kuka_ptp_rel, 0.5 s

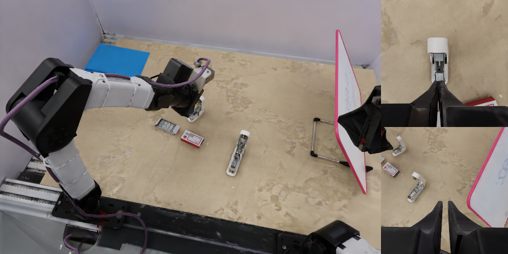R joints 35 41 78 -62 14 6, 174 -228 359, 85 31 -43, 34 -94 0, 7. L joints -31 98 55 -3 1 2, 362 86 63, 58 -38 -72, -54 -84 0, 0. Camera -123 1 711, 54 10 -84, 18 -98 0

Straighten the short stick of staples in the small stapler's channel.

R: GRIP(6.7)
L: PTP_REL {A1 0.29, A2 0.20, A3 -0.11, A4 0.44, A5 0.52, A6 0.66}
